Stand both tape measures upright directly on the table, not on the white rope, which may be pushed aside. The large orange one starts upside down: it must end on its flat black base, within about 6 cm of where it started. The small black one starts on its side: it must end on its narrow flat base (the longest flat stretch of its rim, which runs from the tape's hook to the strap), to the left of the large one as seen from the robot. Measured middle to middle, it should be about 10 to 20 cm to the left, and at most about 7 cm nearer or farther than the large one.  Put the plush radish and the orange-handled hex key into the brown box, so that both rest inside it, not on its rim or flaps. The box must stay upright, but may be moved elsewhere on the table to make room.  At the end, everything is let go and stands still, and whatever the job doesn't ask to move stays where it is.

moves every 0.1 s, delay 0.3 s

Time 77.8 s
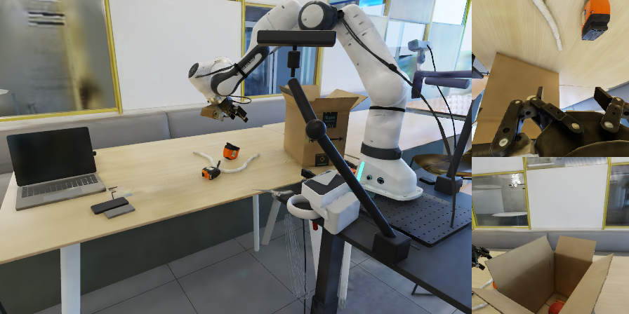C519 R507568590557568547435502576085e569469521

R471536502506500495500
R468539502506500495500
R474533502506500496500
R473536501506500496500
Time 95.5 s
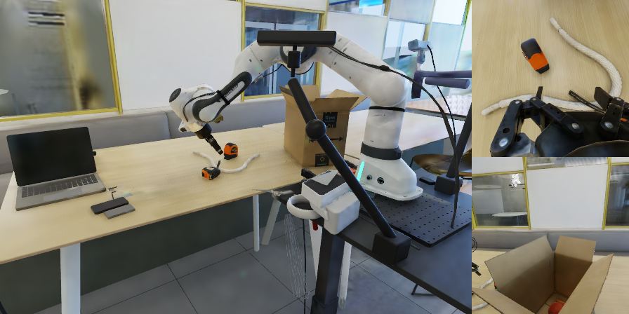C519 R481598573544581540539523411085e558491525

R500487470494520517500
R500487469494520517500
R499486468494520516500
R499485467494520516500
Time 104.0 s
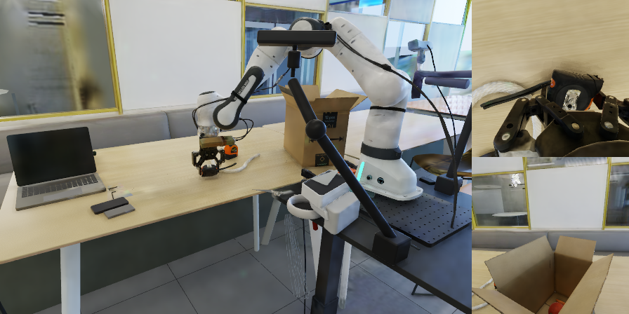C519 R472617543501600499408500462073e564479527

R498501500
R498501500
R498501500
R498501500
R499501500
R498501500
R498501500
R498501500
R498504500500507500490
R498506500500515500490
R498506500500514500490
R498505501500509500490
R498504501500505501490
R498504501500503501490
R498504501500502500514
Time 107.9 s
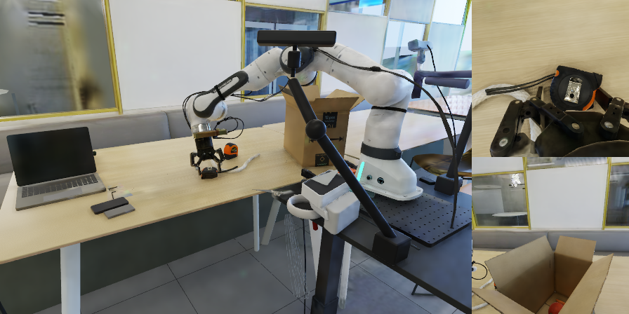C519 R474618542524585453409503459085e561505537

R497494497496499500460
R500493497497498500460
R500494498497499500460
R501497499498499500460
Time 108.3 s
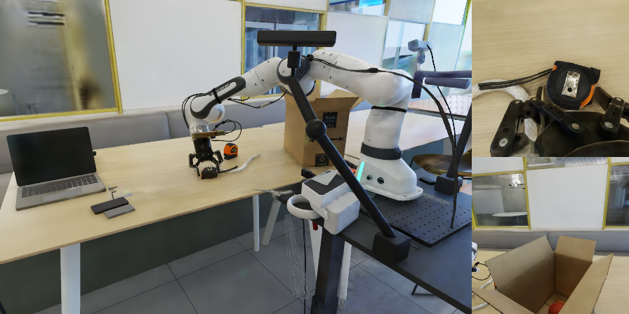C519 R473619542524583449409501458083e560514537

R501498500499500500460
R501497500499500500460
R501497500500500500460
R501497500
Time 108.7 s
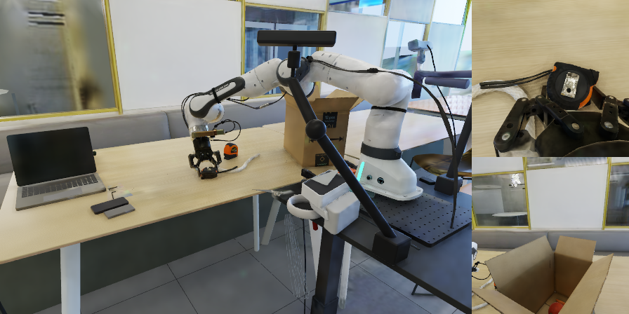C519 R472618541524582448410500457073e559515536

R501498500
R501498500
R501498501
R501482501
R501466502501500500490
R499463508508501500490
R500465514514503499490
R503477511513503498490
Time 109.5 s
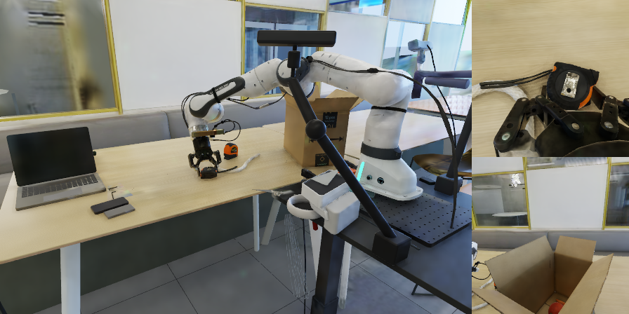C519 R472616541524582447410499457073e560513537

R506490508511502498490
R509501507508501498490
R509507506507500498490
R508507507506500499490
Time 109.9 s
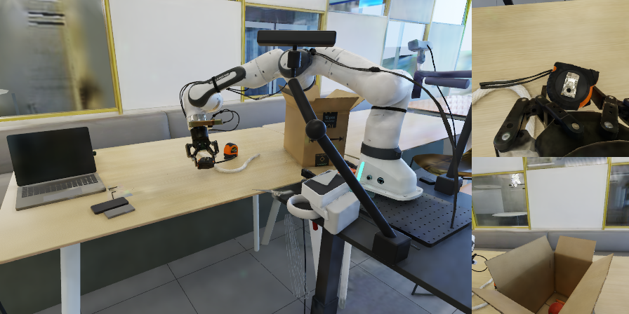C519 R469606543522585452409501459073e560507537

R506505507506500499490
R505502504505500499490
R504500501503500499490
R503500499
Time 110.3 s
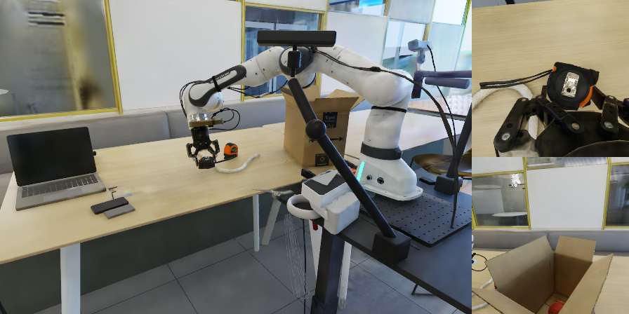C519 R470608544522586455409503459073e561504536

R502500499
hold
hold
hold
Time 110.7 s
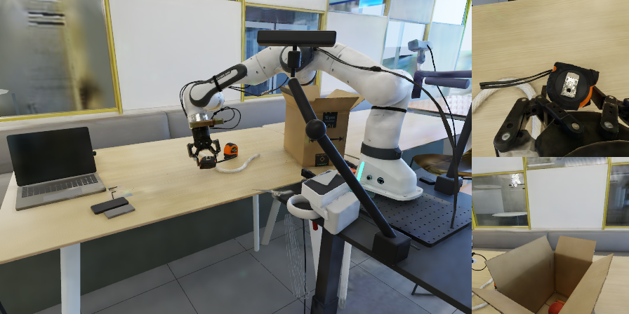C519 R471607545523587458409505459073e561502536

hold
R498501500
R498501500
R498501500
R498501500
R498501500
R498501500
R498501500
R498501500
R498501500
R498501500
R498501500
R495500508508501501490
R493500516516503501490
R492499522523504500490
R495496524527504499490
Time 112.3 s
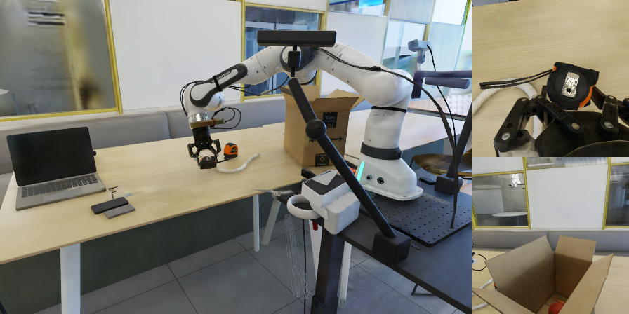C519 R471608546523588458409504460073e561501536

R498491525529504499490
R500489526529504499490
R502487528529504499490
R502487530529504499490
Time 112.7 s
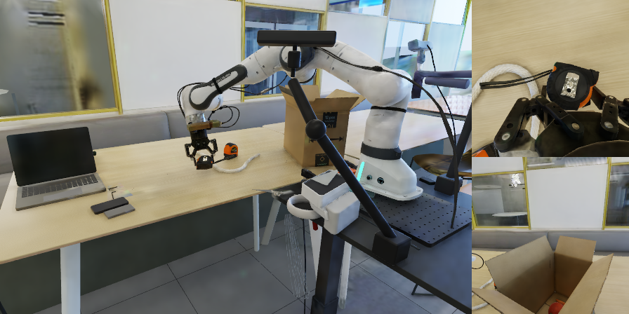C519 R466609553519596478407511466073e560499533

R502488532529504500490
R501488533529504500490
R500487533529504500490
R499487533529503501490
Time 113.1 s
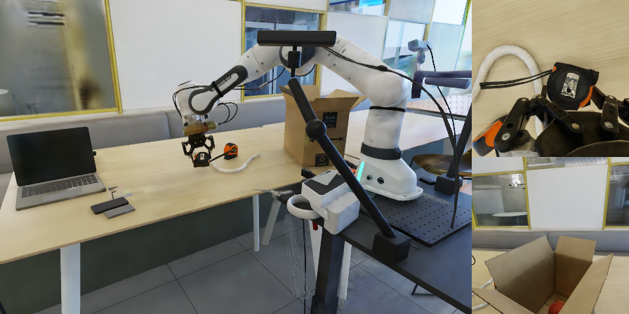C519 R463607562518598505406519473073e557495527

R497486534529503501490
R496485534529503502490
R495485535528503502490
R492486536528503503490
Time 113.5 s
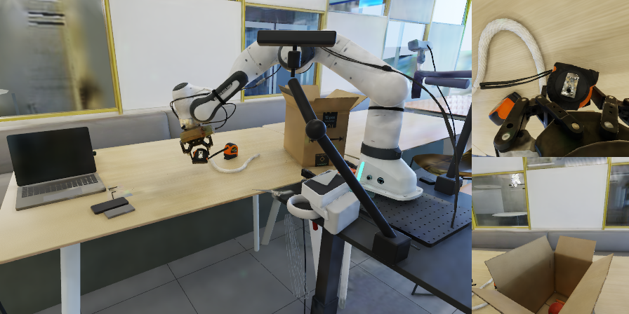C519 R460605572518593533405525483073e554494520

R490489537528503504490
R487490538528503504490
R485492537528503504490
R483493537528503504490
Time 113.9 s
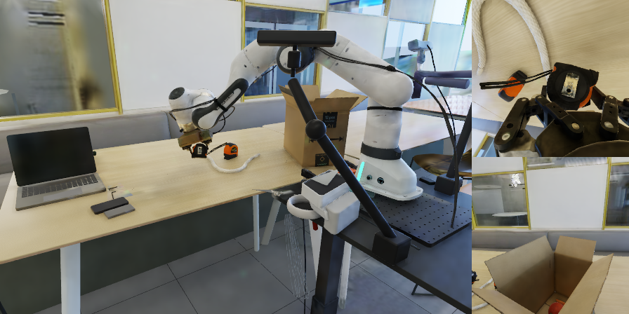C519 R459601582518581556404526494073e551496514

R486503530523502503490
R489513524519502502490
R493520516513502501490
R496520511509502500490
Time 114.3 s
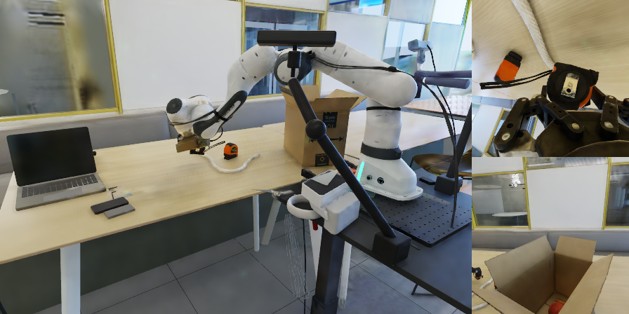C519 R455599591516565574402522502073e549504510

R498517508506501499490
R498512507505501499490
R499504506504501499490
R500502506503501499490
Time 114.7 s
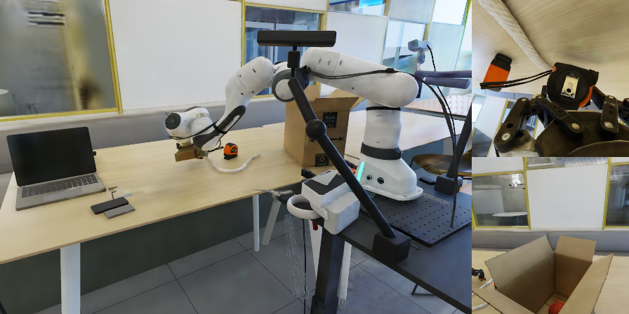C519 R454607593516559579402520504073e547515510

R501502506503501499490
R502503506503501499490
R503505506503501498490
R504508506502501498490
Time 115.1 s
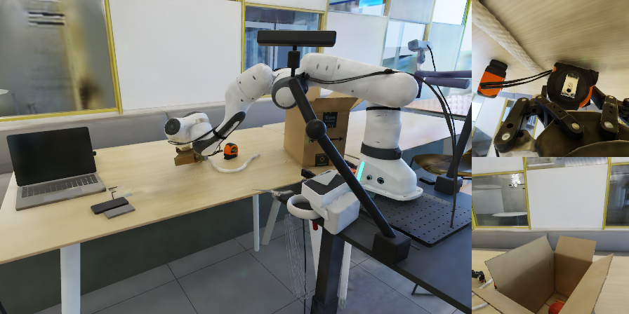C519 R453609593515559580402520504073e547519510

R504510505
R505510505
R505510505
R505510505
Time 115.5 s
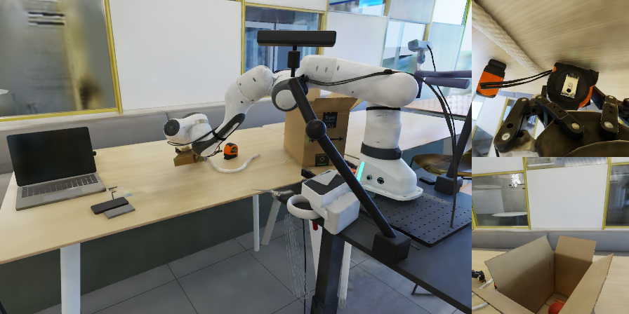C519 R452609594516557580402520505073e547521510

R506510504
R506510504
R506510504
R506510504
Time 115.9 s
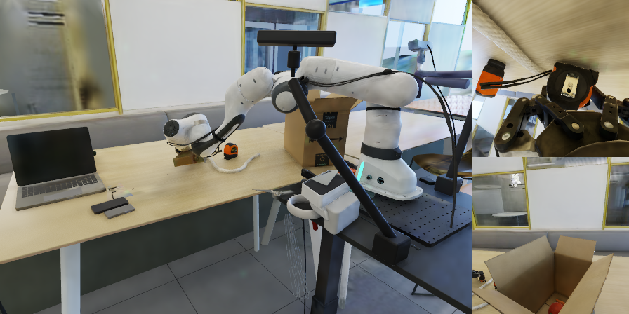C519 R452609594516557581402520505073e547522510

R506510503
R506510503
R506510503
R506510503
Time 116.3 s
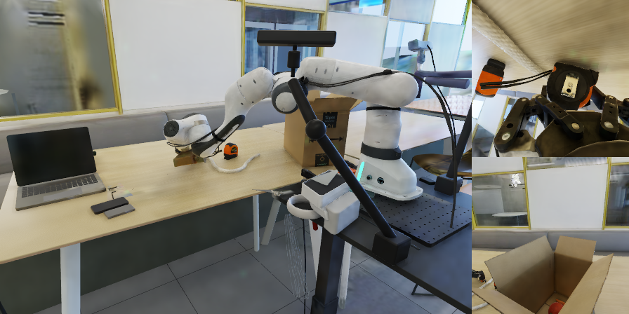C519 R452609594516557581402520505073e547523510

R503505502
R501500500
R501500500500501498514
R501500500499501499512
R501500501499501499512
R502500501499501498507
R503500501
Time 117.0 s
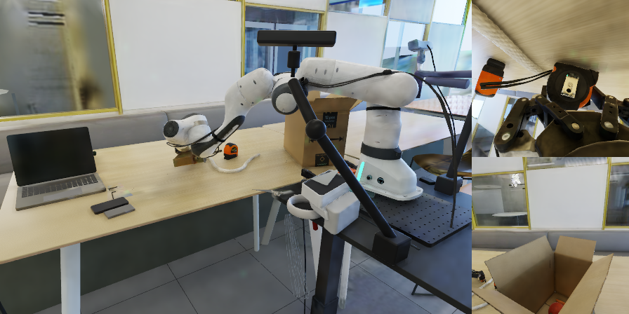C519 R452609594516556581402520505078e547524510

R503501501
R503502500
R502502500
hold
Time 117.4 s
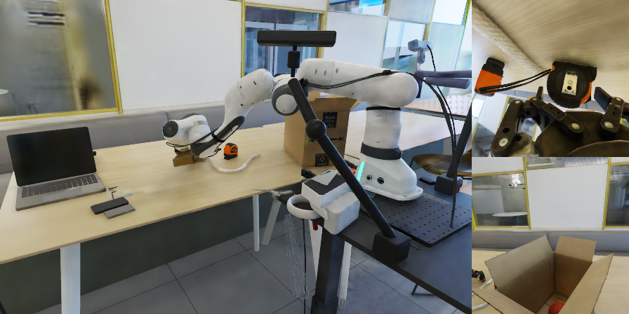C519 R452609594516556581402520506085e548525510

hold
hold
R498492489
R497483480
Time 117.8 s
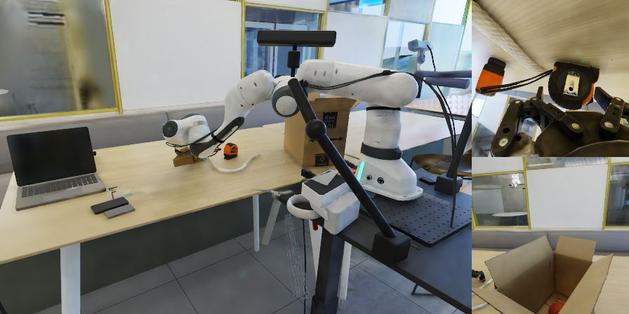C519 R452609595517556581403521506085e548526510

R496475472
R496468466
R499463465
R502460465
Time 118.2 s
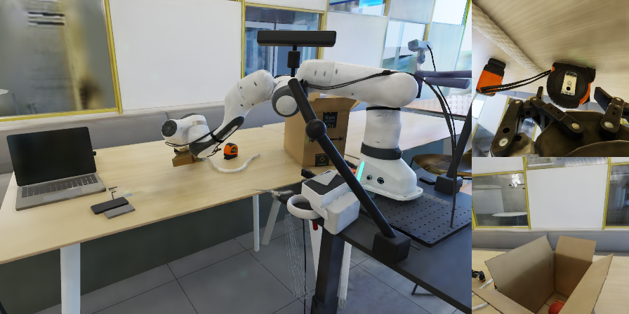C519 R450608592516557581402521505085e547524509

R505452471
R508444475
R510436479
R511431481
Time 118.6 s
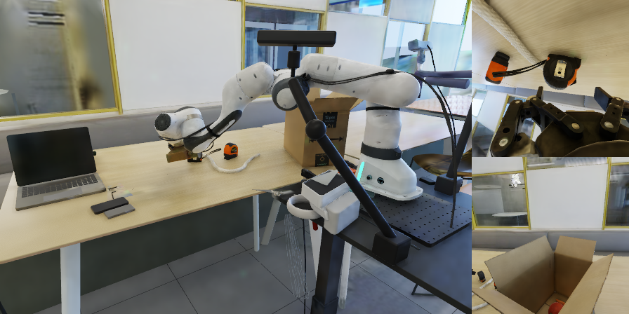C519 R446598583516556581402521505085e546517504

R513449486
R515470489
R516489493
R515500495
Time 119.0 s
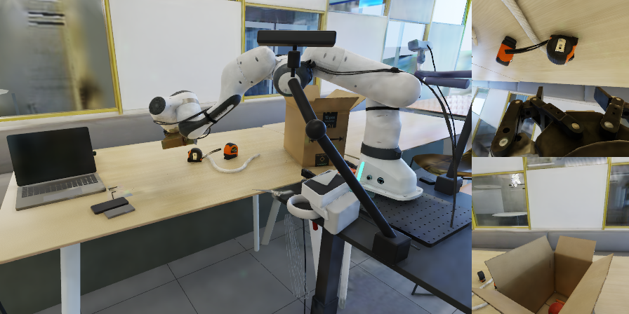C519 R444579578516556581402520506085e546506501

R513501496
R511499496
R510498496
R510501498
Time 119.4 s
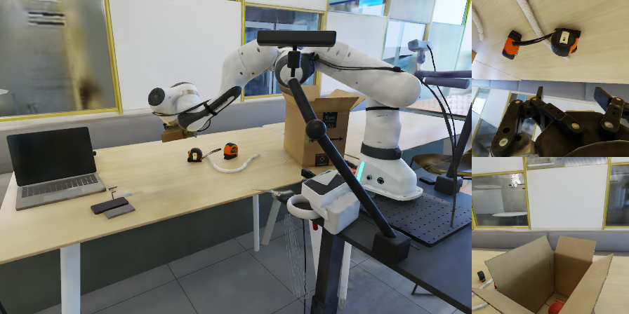C519 R446577577517557581402521506085e547501500

R510507500
R509512502
R506513504
R502509504
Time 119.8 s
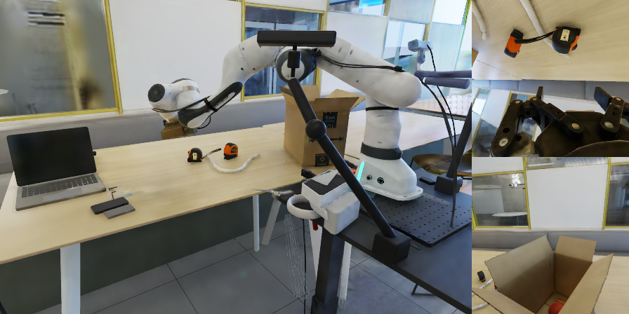C519 R447573576517557580402520506085e548498500

R499503503
R497499502
R496498501
R496498501
